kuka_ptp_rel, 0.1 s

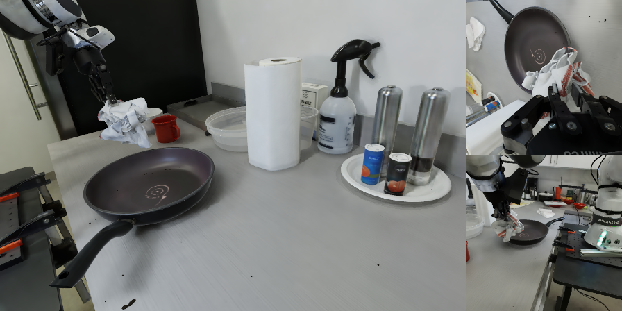R joints 11 10 22 -134 -41 119 54, 423 145 198, 7 -56 -82, -11 82 -57, 28. Camera 258 -671 384, 50 74 -44, 80 -59 -8

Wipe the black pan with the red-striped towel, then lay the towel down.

PTP_REL {A1 -1.35, A2 -1.66, A3 -1.84, A4 -2.06, A5 -0.64, A6 1.33, A7 -0.97}
GRIP(0.1)
